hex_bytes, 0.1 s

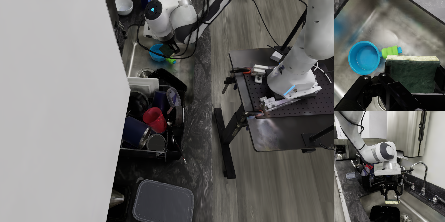R 24 826 790, 21 90 38, 56 21 -80, 62. Camera 926, 0 89 46, 100 0 0

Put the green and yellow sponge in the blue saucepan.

80975F83081881878ABEF
